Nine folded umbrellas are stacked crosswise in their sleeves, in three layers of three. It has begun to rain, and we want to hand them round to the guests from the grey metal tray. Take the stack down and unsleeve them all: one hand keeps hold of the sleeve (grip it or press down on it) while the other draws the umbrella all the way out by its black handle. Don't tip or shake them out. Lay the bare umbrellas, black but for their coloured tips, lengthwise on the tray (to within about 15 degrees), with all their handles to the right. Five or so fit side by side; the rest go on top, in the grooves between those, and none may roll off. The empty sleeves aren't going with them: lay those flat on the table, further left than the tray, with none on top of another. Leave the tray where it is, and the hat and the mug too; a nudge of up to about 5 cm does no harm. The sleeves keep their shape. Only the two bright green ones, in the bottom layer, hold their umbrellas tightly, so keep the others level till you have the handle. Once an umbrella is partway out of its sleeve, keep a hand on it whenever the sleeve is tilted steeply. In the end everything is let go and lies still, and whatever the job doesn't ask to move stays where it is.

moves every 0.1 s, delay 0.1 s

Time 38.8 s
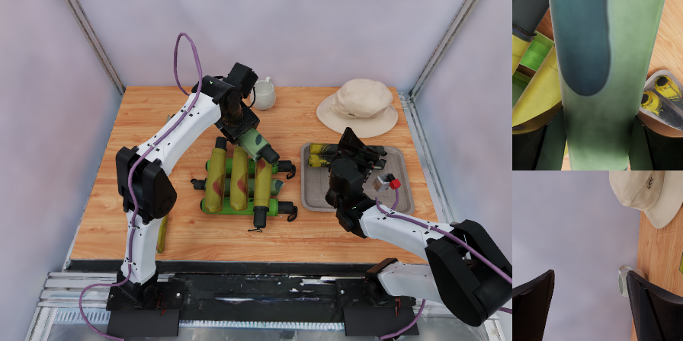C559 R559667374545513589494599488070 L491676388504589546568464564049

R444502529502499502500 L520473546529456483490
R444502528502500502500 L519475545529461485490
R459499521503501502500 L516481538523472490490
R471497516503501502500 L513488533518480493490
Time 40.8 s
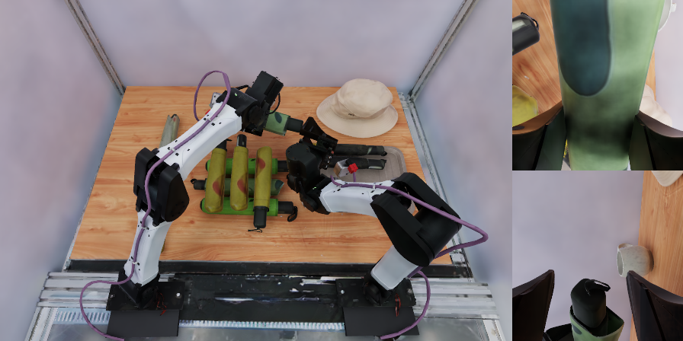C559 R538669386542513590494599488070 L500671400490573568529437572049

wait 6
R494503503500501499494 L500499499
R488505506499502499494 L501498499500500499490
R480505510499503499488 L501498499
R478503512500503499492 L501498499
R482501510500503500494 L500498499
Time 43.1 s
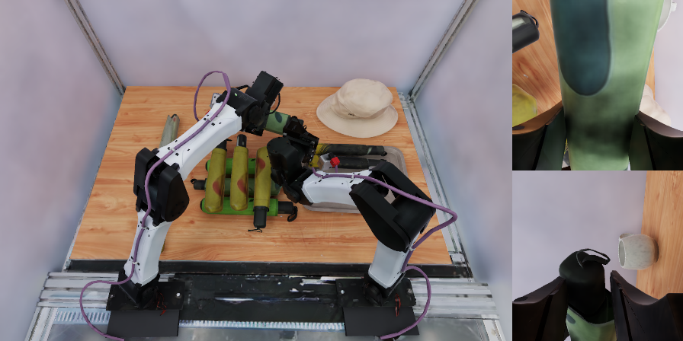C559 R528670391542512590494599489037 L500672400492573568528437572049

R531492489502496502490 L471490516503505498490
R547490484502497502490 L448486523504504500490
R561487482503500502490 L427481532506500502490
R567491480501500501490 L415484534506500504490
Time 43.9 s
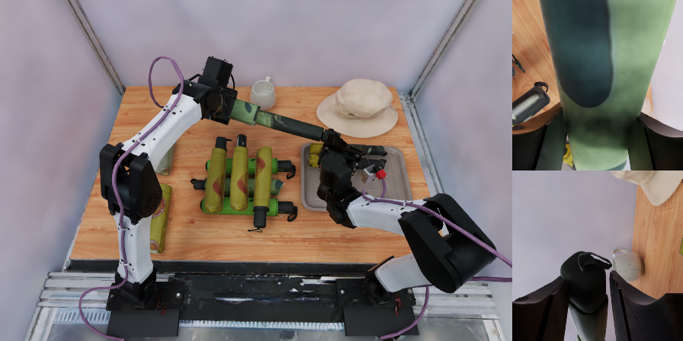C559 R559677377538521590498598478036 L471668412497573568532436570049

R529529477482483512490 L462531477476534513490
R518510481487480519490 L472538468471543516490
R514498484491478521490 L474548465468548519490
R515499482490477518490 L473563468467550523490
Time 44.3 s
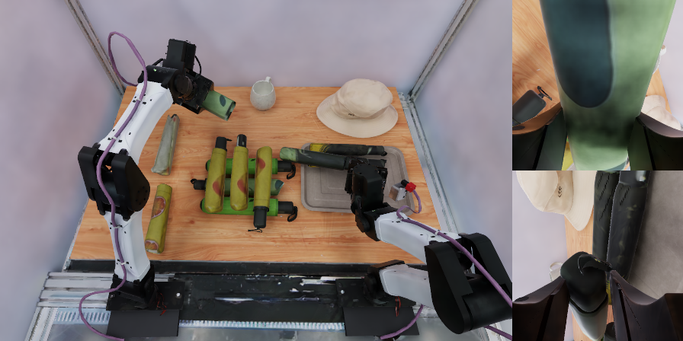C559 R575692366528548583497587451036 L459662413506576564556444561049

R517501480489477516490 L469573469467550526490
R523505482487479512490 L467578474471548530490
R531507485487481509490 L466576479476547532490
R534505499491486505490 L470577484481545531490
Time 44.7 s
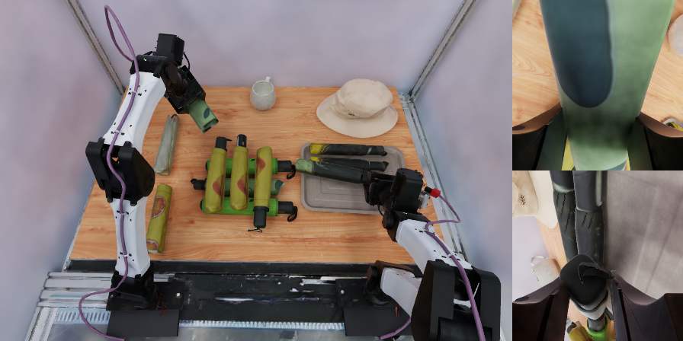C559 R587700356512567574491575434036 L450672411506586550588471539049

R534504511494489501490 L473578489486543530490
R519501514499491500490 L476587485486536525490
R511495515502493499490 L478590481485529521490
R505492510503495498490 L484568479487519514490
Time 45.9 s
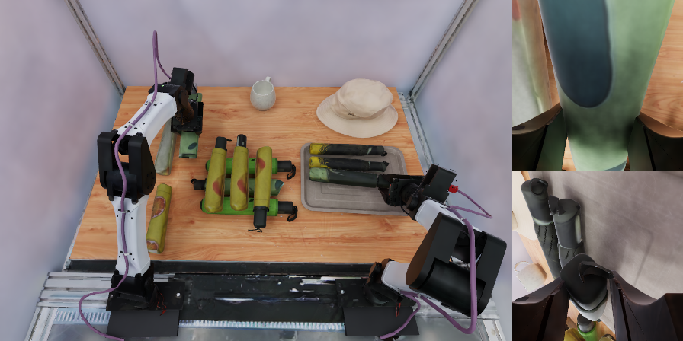C559 R597703359505572569496569428036 L442700407498592539600502498049

R502497502 L496514484492501501490
R502498502 L497510488494501501490
R501498502 L499507493496500500490
R501497502 L500505496
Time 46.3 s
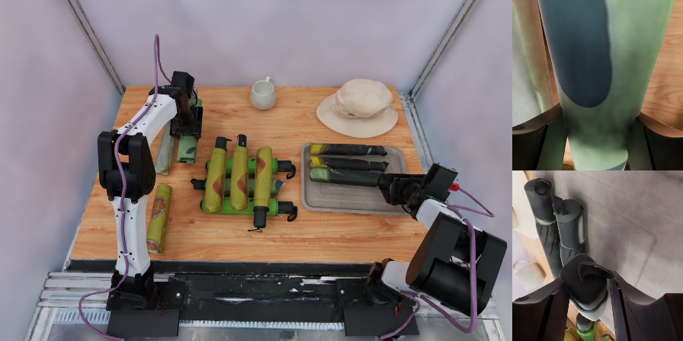C559 R597703359505572569496569428036 L441703403497594533600504497049

R501497502 L501503499
R501497502 L501502501
R501498502 L501502501
R501498502 L501502501
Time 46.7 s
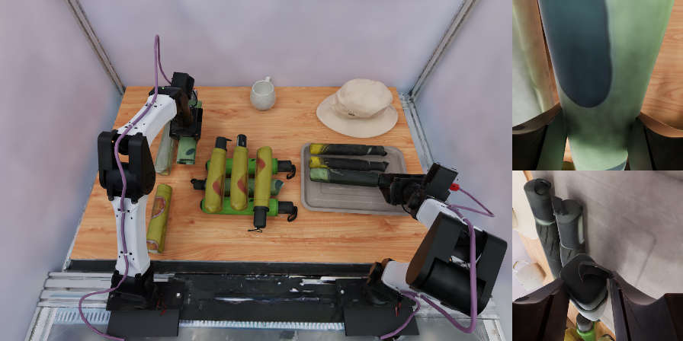C559 R597703359505572569496569428036 L441703403497595532600504497048

R501498502 L501502501
R501498502 L501502501
R501498502 L501502501
R501498502 L501502501
R501498502 L501502502
R501498501 L500502501
R500498501 L500502501
R500498501 L500502501
R499498502 L500502501
R499498501 L500502501
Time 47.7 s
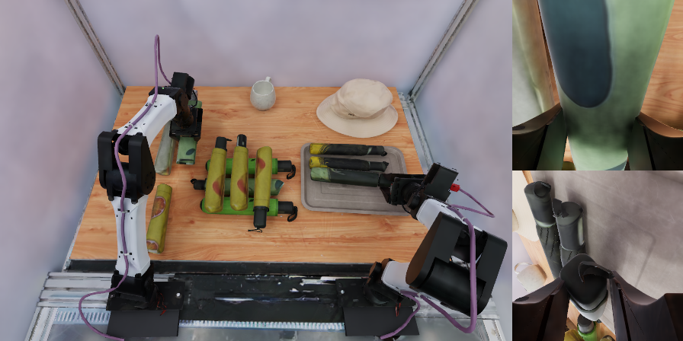C559 R597703359505572569495569428036 L441703403497595532600504497048

R499507499494502501490 L500506499498500499490
R500516496487504501490 L499510496495500499490
R499524499477504502490 L499517495493500499490
R498531500469504502490 L498521495491500499490
R496534505465501501490 L498522496491500499490
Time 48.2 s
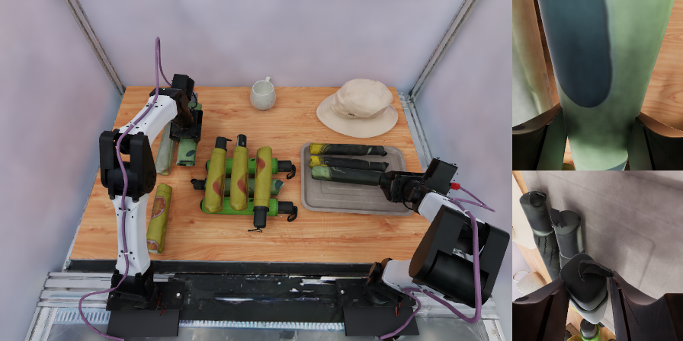C559 R600705362507580560491560421036 L440707402497596528600504497048

R494535504464500501490 L499520497492500499490
R492531501471499501490 L499514498494500499490
R492525496477499501490 L500509499495500500490
R492517490486498500514 L501502502498500500516
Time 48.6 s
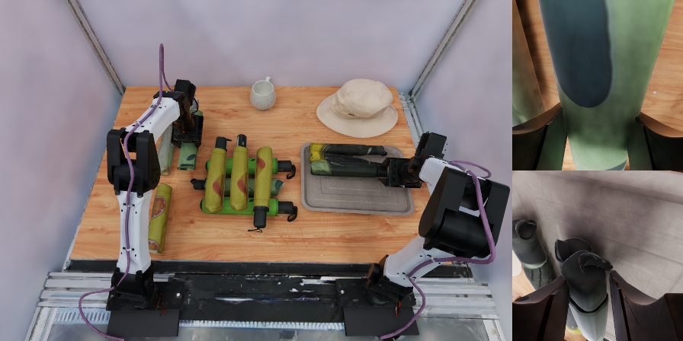C559 R600709370505590543491543410036 L439713402497597522600503497049

R493515488491497501511 L502498504501501501516
R490509477490497502510 L502488496498500501515
R488501466488495503500 L503479487495500501500
R487485465490495502500 L505465488495499501500
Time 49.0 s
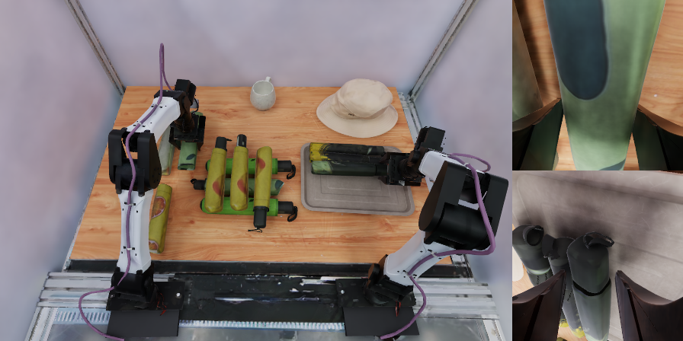C559 R600709371505591540490540409047 L439712402497598521600503497063

R487469465493495502500 L507456489496499501500
R479461480504495500500 L509453492500499500500
R472466490512496500500 L510458493502499499500
R454472490520495500500 L516462485505499498500
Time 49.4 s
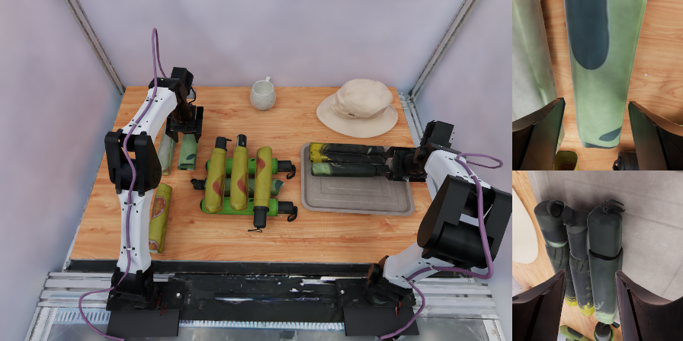C559 R599694372507586551491551415047 L440702403497598522600503499063

R439476488525493500500 L522453483510500497500
R429470485531493499500 L527439468514499497500
R430459489537495497500 L531428459518498497500
R431455491538497498515 L538435449518498497500
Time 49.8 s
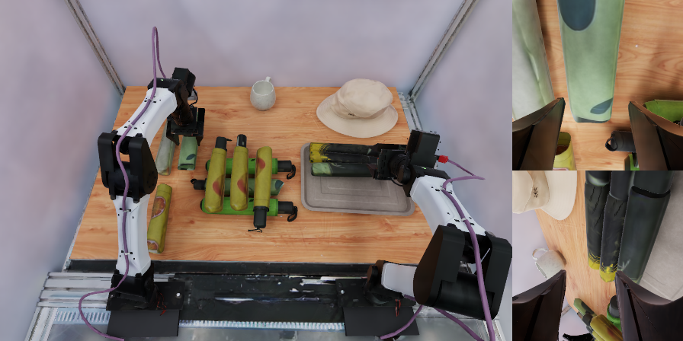C559 R578681371501564577497577436047 L445693392499597525600501499063

R433457492537498499515 L543447443517497496500
R435463492533498501521 L548471442513498496505
R437470491530498502510 L550490441509498497505
R446482491523498501507 L543502450506498498500
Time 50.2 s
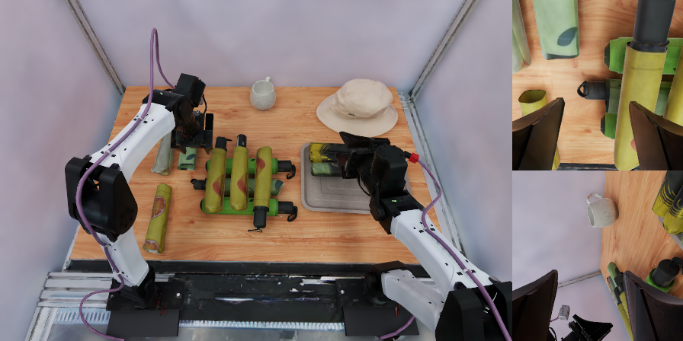C559 R551664370489529595498596471069 L458681372503593536600497497067

R454490491518499499500 L536506459505498499500
R471509494509500496500 L522502474505498499500
R482523494501500493500 L512498485505498499500
R496530495497502491500 L504494495505498499500
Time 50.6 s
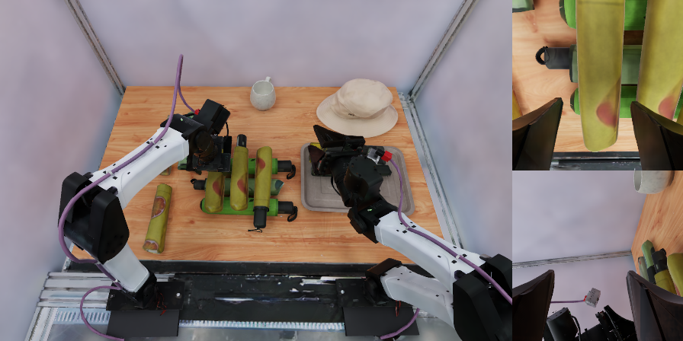C559 R535656369481509598493599489070 L468685359505594535600497494067

R502531495495503490500 L501492499505498500500
R503533495494502489500 L499492500504498500500
R503536495493502489500 L498493500504499501500
R503537495493502489500 L498493500504499501500
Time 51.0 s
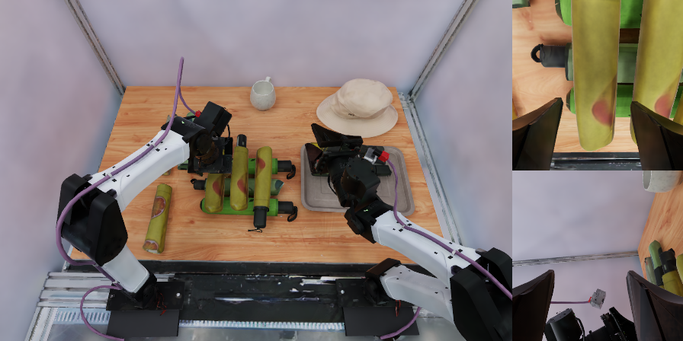C559 R535654369483507598492599492070 L468684359505593536600496496067

R503537495492502488500 L499493499504499501500
R503534496493501489500 L499493499503499500500
R503522497495501492500 L500495499
R502514499497500494500
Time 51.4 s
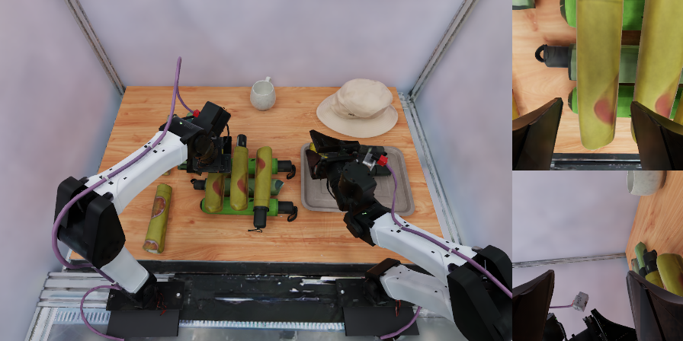C559 R536661368484513598499599487070 L468682360505592539600496497067

R501508499498500497500
R500504500 L501502499
L500502499
L500502500
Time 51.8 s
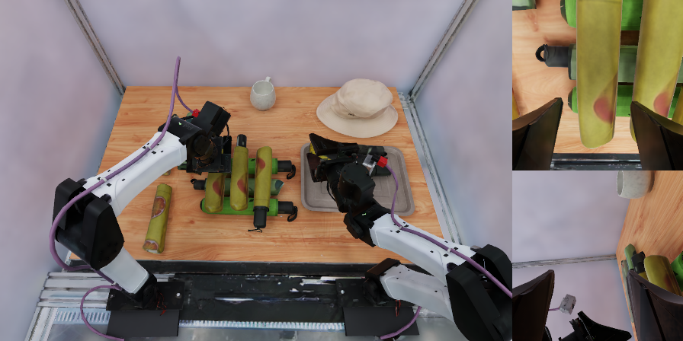C559 R536664368485515598502599485070 L468682360504592539600497497067

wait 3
L502511510502499499500
L504520520504498498500
L505533524503499498500
L505543525502501499500
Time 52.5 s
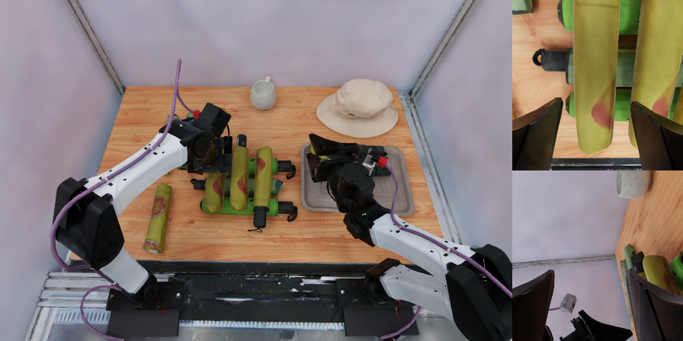C559 R536664367485515598502599485070 L469685362506591542600495497067

L502544521500501500500
L498540517499501500500
L498528514499501500500
L498520511
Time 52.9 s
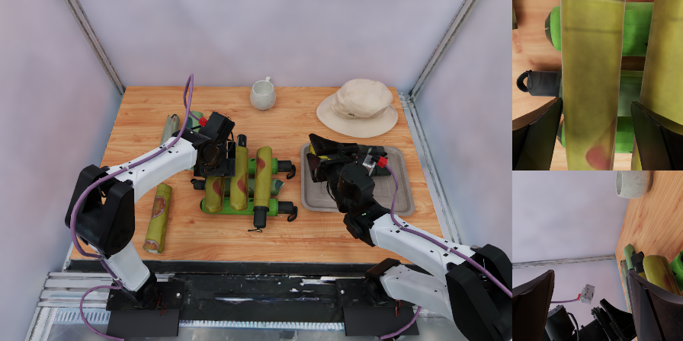C559 R536664367485515598502599485070 L469698366504591541600496498067

L498512505498501500500
L498507500498500501500
L498505499
L498505499
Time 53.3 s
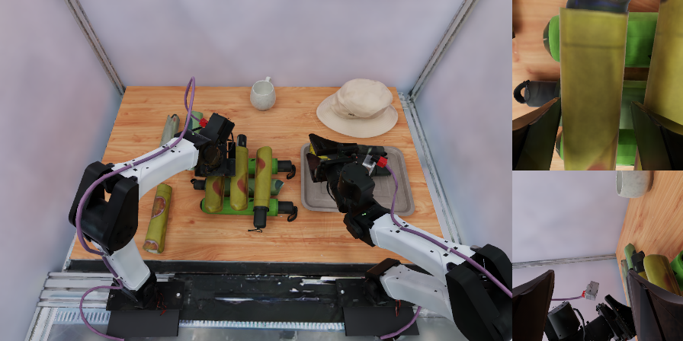C559 R536664367485515598501599485070 L469699367504591541600496498067

L498505499497500501460
L498505499497500501460
L498505499497500501467
L501505499497501499481
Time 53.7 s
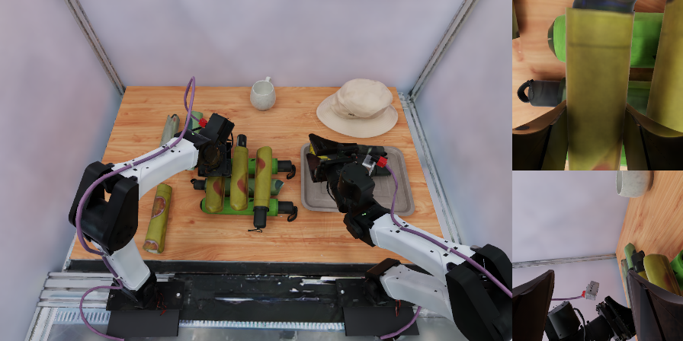C559 R536664367485515598501599485070 L468699367503591541600498498044

L501504499497501499481
L500504500498501500481
L497496493495501501490
L493488486493501503490
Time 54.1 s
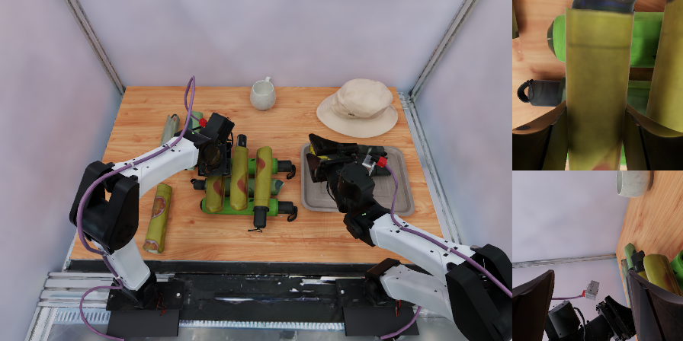C559 R536664367485515598501599485070 L468699367503592540600498498043

L493467484493502503490
L492447482493503503490
L500433485497512501490
L509424496503519498490
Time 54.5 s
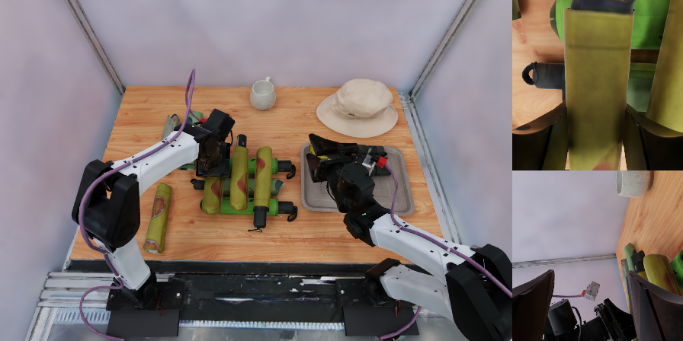C559 R536664367485515598501599485070 L467693362501596529600500496043

L517432497508532497490
L519440493509542497490
R501500500500501500500 L521449485510554498490
R502499501500502500500 L523449479510562497490
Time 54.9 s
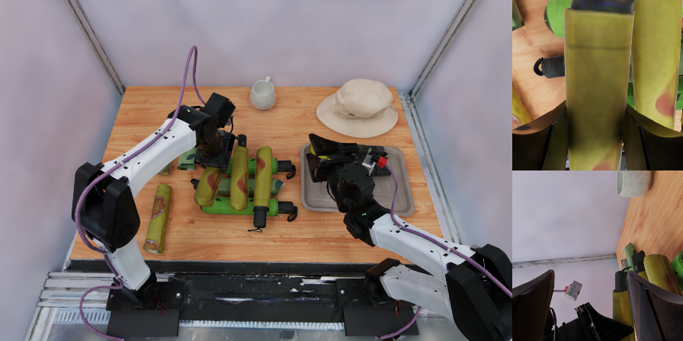C559 R536664367485515598501599485070 L471684361510596525594499467043

R500500500500505500500 L524445482512564496490
R498500500499508500500 L524443484514565494490
R481499495499508500500 L522444489515561494490
R467496491500508500500 L521448489515558493490
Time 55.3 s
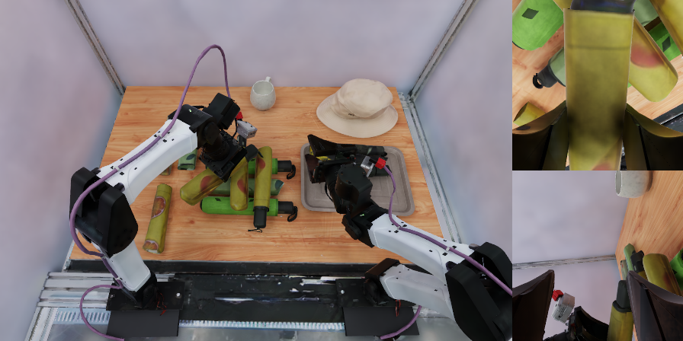C559 R534665366486516598502599484070 L476679354523596514561497421043

R458492489500506500500 L518451491515548493490
R457487491501505501500 L517454492514540493490
R473486496501505502500 L514457495513526493490
R484490499501504501500 L512459498512516492490
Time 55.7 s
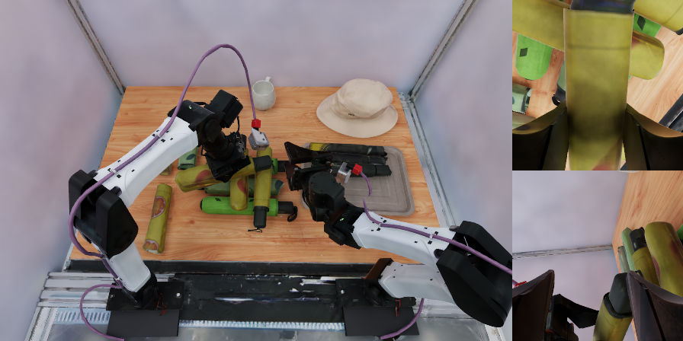C559 R517665362484517597503599484070 L479675352529595507527499404043

R497493502500504501500 L510463500511509492490
R500494503500504500500 L508466500510506492490
R500493503501503500500 L507466500510505492490
R500493502 L508466500510504492490
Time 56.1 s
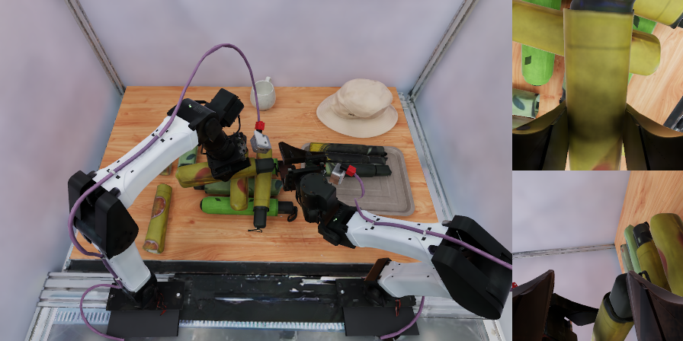C559 R516664362485516598502599484070 L479674352530595506522500402043

R500494502 L508466500510504492490
R500494502 L507467500509503492490
R499494502 L506471499508502493490
R499497501 L503480499505501495490
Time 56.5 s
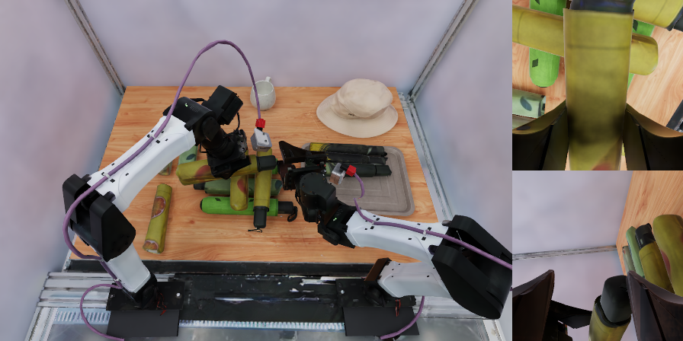C559 R516663362486515598501599485070 L481668352535593511519504402043

L501492500502500498490
R501504500 L501503501
R501504500 L500508502
R500502500 L500508502
